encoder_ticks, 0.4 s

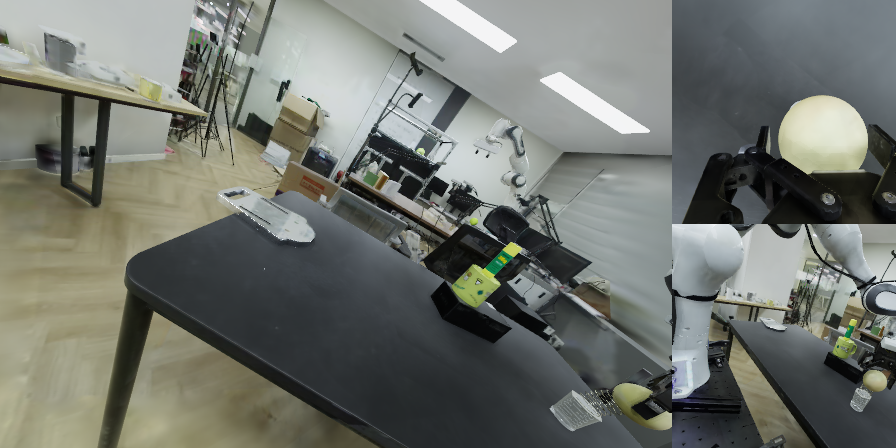R joints 28 43 -57 -112 48 129 -94, 552 -249 138, 0 -1 -100, -64 77 -1, 84. Camera 120 479 306, 93 2 -36, 20 -85 48
2371,2543,1403,768,2595,3513,982,84

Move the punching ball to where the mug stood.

2373,2539,1400,767,2594,3506,987,45
